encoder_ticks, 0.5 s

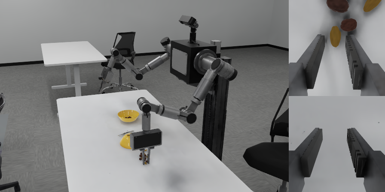R joints 145 -76 -89 -82 12 113 -3, 547 -388 153, 42 0 -91, -1 -100 0, 24. L joints -123 -88 95 -79 -5 111 84, 483 439 15, 0 0 -100, -100 -3 0, 20. Camera 940 1680 869, -32 -88 -34, -94 34 0
3701,1186,1040,1120,2188,3331,2011,24,654,1049,3131,1153,1993,3309,2999,20

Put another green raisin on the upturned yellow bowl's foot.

3701,1186,1040,1120,2188,3331,2011,25,655,1049,3131,1155,1992,3305,2999,7
